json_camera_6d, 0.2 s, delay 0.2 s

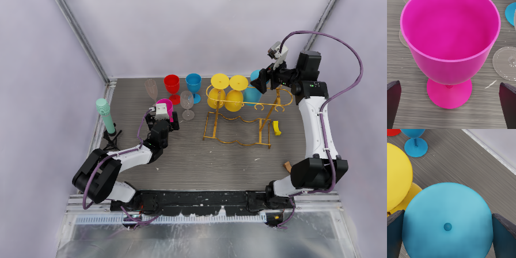R 264 -208 809, -60 -44 66, 73 -65 23, 75. L -139 -53 984, -5 -73 68, 100 -8 -1, 87. Camera 973, -3 -49 -87
{"right": {"position": [0.264, -0.208, 0.809], "rotation": [-0.333, -0.618, -0.712, 0.725, -0.650, 0.225], "gripper": 0.075}, "left": {"position": [-0.139, -0.053, 0.984], "rotation": [-0.061, -0.682, -0.728, 0.997, -0.077, -0.011], "gripper": 0.087}}

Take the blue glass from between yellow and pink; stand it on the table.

{"right": {"position": [0.275, -0.262, 0.811], "rotation": [-0.257, -0.626, -0.737, 0.750, -0.609, 0.256], "gripper": 0.062}, "left": {"position": [-0.136, -0.060, 0.927], "rotation": [-0.193, -0.689, -0.698, 0.981, -0.146, -0.127], "gripper": 0.087}}
